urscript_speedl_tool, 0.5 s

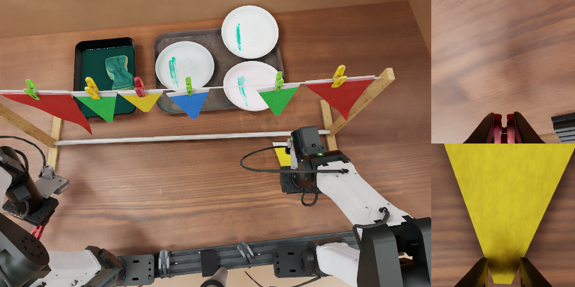R 214 830 161, -2 100 5, 100 1 5, 23. L -443 799 60, -14 92 -36, 94 0 -34, 14. Camera 853, 0 95 32, 100 0 0

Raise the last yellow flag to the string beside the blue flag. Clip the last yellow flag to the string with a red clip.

speedl(in_tool([-0.002, -0.006, -0.004, 0.00, 0.08, 0.00]), a=5) # right
rq_move(222) # right
speedl(in_tool([0.007, 0.013, -0.018, -0.01, 0.05, 0.04]), a=5) # left
rq_move(255) # left
